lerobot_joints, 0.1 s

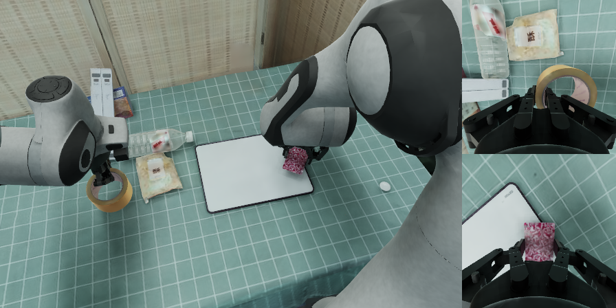R joints 10 10 -18 -150 11 160 -24, 424 -321 48, 0 1 -100, -63 -78 -1, 52. L joints 22 6 -30 -147 10 158 31, 474 176 101, 11 0 -99, -99 5 -11, 15. Camera -8 4 803, 54 -16 -83, -28 -96 1
{"right_j1.pos": 10.3, "right_j2.pos": 10.4, "right_j3.pos": -18.0, "right_j4.pos": -150.4, "right_j5.pos": 11.0, "right_j6.pos": 160.2, "right_j7.pos": -24.1, "right_grip.pos": 61, "left_j1.pos": 21.9, "left_j2.pos": 6.1, "left_j3.pos": -30.0, "left_j4.pos": -146.5, "left_j5.pos": 10.3, "left_j6.pos": 157.8, "left_j7.pos": 31.0, "left_grip.pos": 17}

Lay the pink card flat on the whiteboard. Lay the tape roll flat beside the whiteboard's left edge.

{"right_j1.pos": 13.8, "right_j2.pos": 10.2, "right_j3.pos": -17.5, "right_j4.pos": -150.2, "right_j5.pos": 8.8, "right_j6.pos": 159.7, "right_j7.pos": -17.5, "right_grip.pos": 13, "left_j1.pos": 22.3, "left_j2.pos": 9.3, "left_j3.pos": -28.7, "left_j4.pos": -146.5, "left_j5.pos": 11.4, "left_j6.pos": 155.2, "left_j7.pos": 32.7, "left_grip.pos": 0}
